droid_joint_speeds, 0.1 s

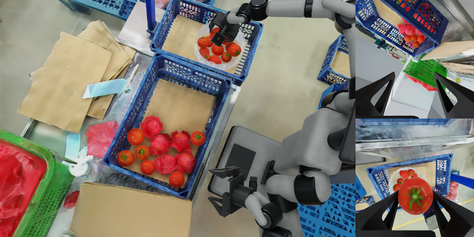R joints -96 60 -99 -82 27 8 -51, 468 -330 366, 25 11 -96, 97 -12 23, 70. L joints 47 68 126 -141 26 -38 -87, 279 266 552, 78 1 -63, -35 83 -43, 89. Camera 366 327 1448, 10 -23 -97, -92 -40 0

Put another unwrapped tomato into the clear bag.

[0.49, -0.07, 0.02, 0.19, 0.22, 0.60, 0.85, 0.25, 0.00, 0.00, 0.00, 0.00, 0.00, 0.00, 0.00, 0.01]
